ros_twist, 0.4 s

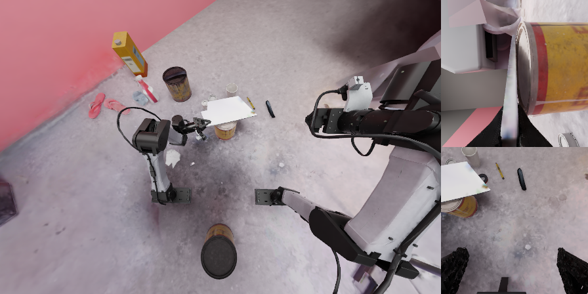R 270 -323 541, 54 -1 -84, 0 -100 1, 93. L 428 91 222, 38 -92 -10, -2 10 -99, 10. Camera 64 0 907, 29 2 -96, 2 -100 -2

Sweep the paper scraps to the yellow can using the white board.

right_twist: {linear: {x: 0.000, y: 0.000, z: 0.000}, angular: {x: 0.00, y: 0.00, z: 0.00}}
right_gripper: {position: 0.094}
left_twist: {linear: {x: -0.009, y: 0.007, z: 0.023}, angular: {x: 0.00, y: 0.01, z: 0.00}}
left_gripper: {position: 0.000}
